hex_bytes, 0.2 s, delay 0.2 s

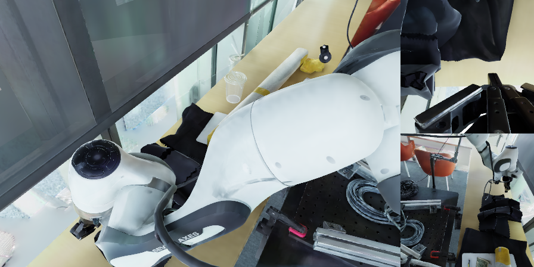R -259 633 336, -30 93 19, -54 -1 -84, 0. Camera 747, 0 69 72, 100 0 0

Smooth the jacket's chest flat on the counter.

80681584C8097E27F7FFE
